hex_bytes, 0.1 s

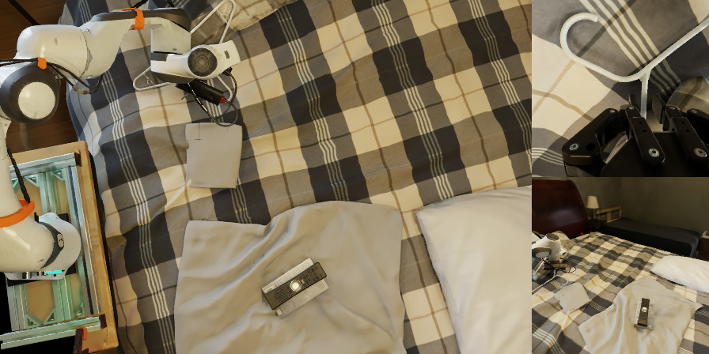R -164 1413 573, -4 93 36, -91 -19 38, 27. Camera 1487, 0 99 15, 100 0 0

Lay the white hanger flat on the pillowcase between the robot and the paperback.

8058047FC800800800FFF
